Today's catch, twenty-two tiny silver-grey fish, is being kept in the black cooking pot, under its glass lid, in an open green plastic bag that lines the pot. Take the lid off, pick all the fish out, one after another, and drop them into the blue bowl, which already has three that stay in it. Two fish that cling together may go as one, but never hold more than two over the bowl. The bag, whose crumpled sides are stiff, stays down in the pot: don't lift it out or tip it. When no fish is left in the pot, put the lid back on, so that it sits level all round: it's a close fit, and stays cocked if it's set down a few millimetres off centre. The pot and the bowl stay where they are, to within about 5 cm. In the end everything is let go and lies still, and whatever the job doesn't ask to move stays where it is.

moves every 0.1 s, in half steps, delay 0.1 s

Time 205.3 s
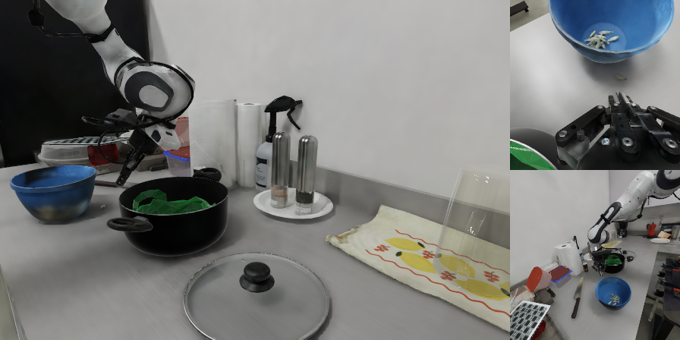C517 R405575453442581497489496599007e397450371

R475496531488524542500
R479494526490518533500
R482492522493514525500
R486490518496508519500
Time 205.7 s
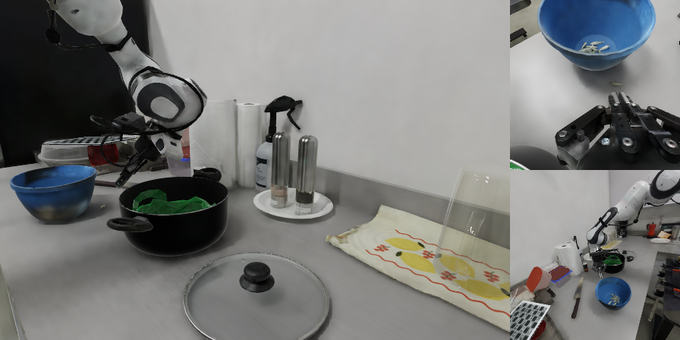C517 R404577455432573498497499600007e400456372

R484484516496506515500
R483482512498506514500
R485482510497506512500
R489486507497506510500
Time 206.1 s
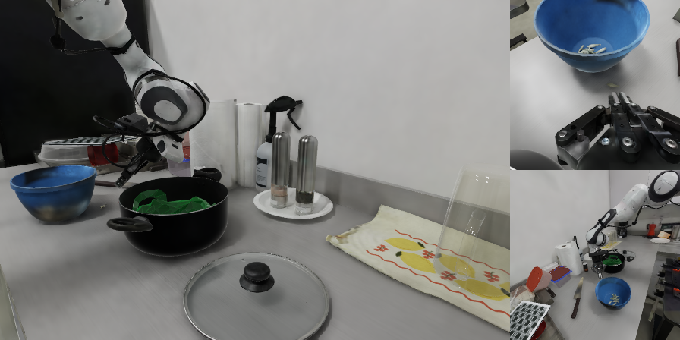C517 R402576457430571499498500600007e401459372

R494492503499504506500
hold
hold
hold
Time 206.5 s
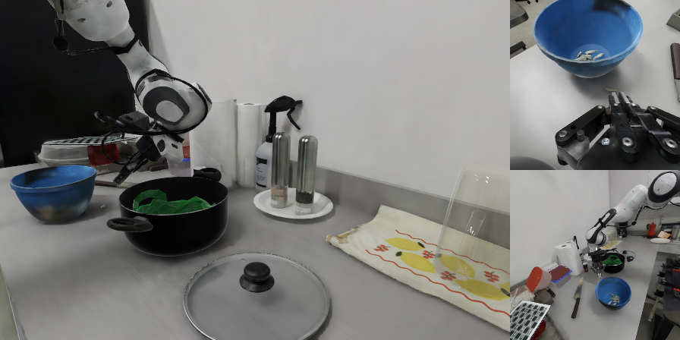C517 R402575457427569500500500600007e402460372

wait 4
R488512499
R476524499
R466534498500502500500
R458544499
R458548499
